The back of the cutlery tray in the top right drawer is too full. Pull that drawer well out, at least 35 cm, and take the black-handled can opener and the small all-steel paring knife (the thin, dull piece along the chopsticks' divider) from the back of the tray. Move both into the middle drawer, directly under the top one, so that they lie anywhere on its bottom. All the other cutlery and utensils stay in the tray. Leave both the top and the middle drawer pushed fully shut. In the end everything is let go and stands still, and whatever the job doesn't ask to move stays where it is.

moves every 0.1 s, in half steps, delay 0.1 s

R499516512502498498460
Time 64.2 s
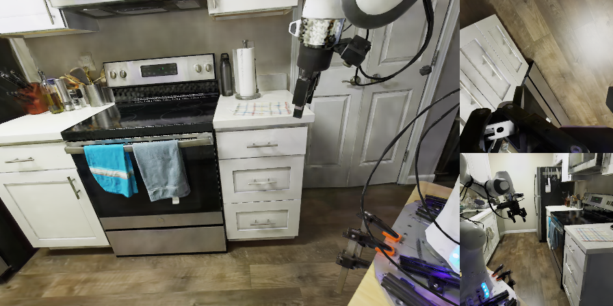C526 R545544396494597523449517416087e645452314

R496532524506496498460
R492566553512492495460
R490592575515490491469
R487622597519488489478
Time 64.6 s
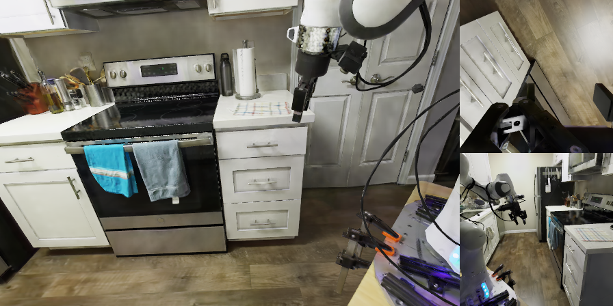C526 R544549400494596526451520415061e641451317

R482640610521486486488
R479652616521486486500
R473656616519486487500
R468648607515488489500
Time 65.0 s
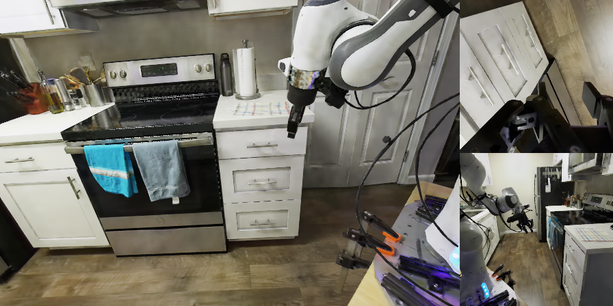C526 R545567415499592539460535416044e624447328

R462612583510490493500
R456606586510492495500
R459576569508494499500
R460590585512492497500
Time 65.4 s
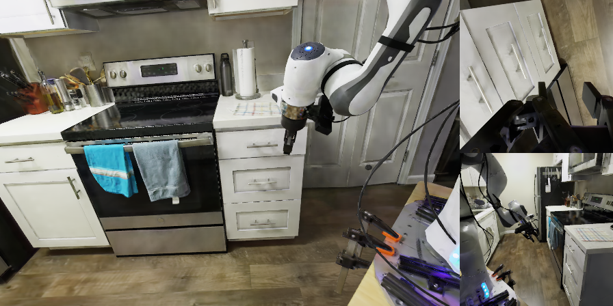C526 R543585427502589545468544416044e609448350

R463610601516492495500
R465632619521490492500
R464652629521488490500
R460662631521488490500
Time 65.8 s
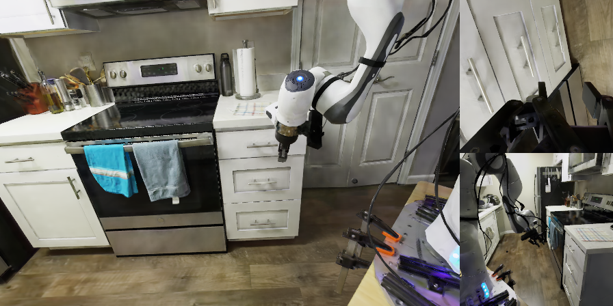C526 R541601441502584554476553419044e601458374

R456666632523486490500
R454666630525486490500
R454664630525486490500
R456662630525486490500
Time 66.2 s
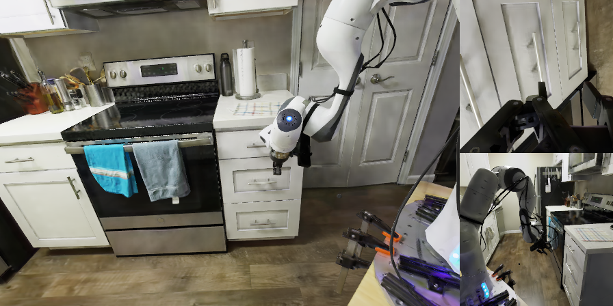C526 R539621456503578562485562423044e593473392

R456658632525484490500
R460654633525486490500
R464650633523486492500
R468638631520490495500
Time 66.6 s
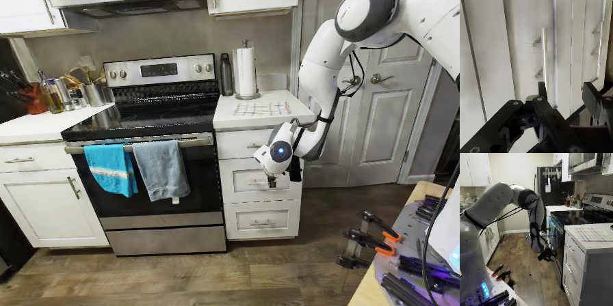C526 R535645474502570572496572430044e585498405

R470628629516492497500
R475606618512494497500
R476588606508494497500
R477572588506494498500
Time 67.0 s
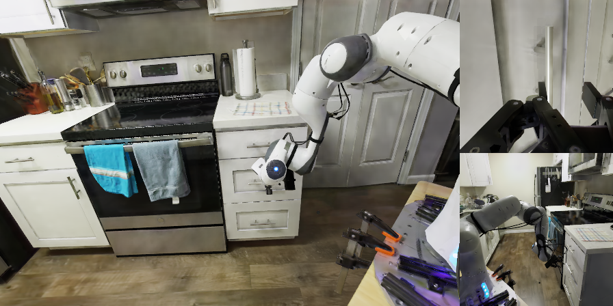C526 R534660488503566575497575434044e582517409

R478558578504494500500
R483546563502494500500
R486540553
R489528539
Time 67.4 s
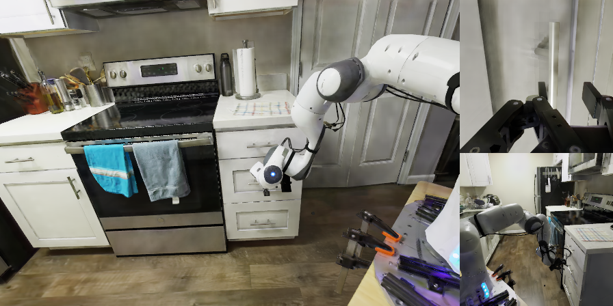C526 R533668497502564577498577436044e583529410

R492518529
R496510520
R495506514
R497504512
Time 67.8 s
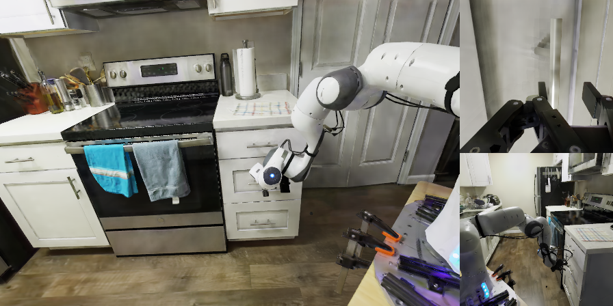C526 R532670499501564577498577436044e583534410

R499502510
R502504506
R502502502
hold
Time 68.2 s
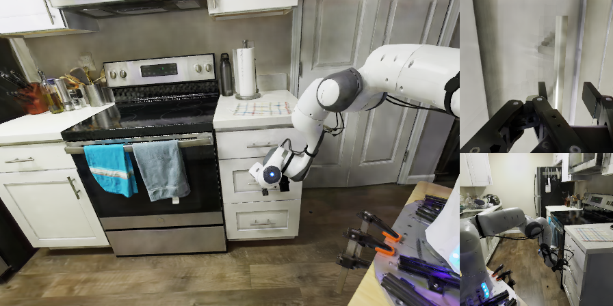C526 R531670501500564577500577436044e583536410

hold
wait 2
R501504510
R500508522
R500510528
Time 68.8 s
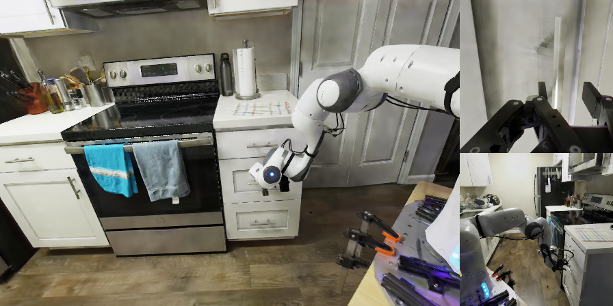C526 R531671501501564577499577436044e584536410

R502514530
R502512522
R501510514
R500506506500500500460
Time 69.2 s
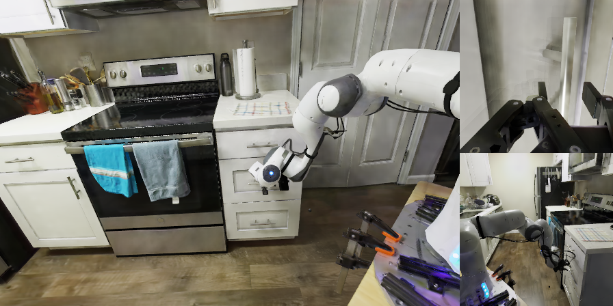C526 R532672504501564576500576436044e584540410

R501502508500500500460
R500500506500500500460
R500500504500500500469
R500502500500500500478
